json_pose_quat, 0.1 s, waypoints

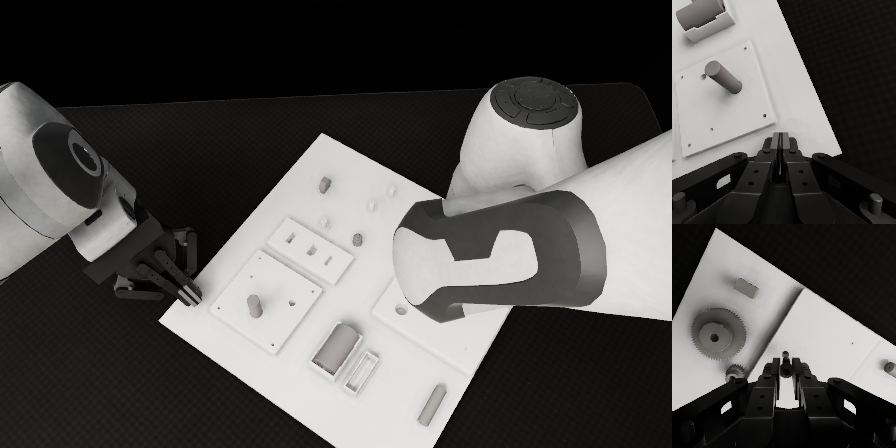R 480 -158 74, 0 0 -100, -100 5 0, 12. L 481 194 30, -28 -47 -84, -58 78 -24, 1. Camera 156 5 771, 50 -1 -87, -2 -100 0
{"right": {"position": [0.480, -0.158, 0.074], "rotation": [0.000, -0.689, 0.725, 0.002], "gripper": 0.012}, "left": {"position": [0.481, 0.194, 0.030], "rotation": [0.209, 0.271, -0.919, 0.195], "gripper": 0.001}}

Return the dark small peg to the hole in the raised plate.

{"right": {"position": [0.480, -0.158, 0.063], "rotation": [-0.001, -0.690, 0.724, 0.002], "gripper": 0.000}, "left": {"position": [0.483, 0.193, 0.018], "rotation": [0.206, 0.270, -0.920, 0.194], "gripper": 0.000}}
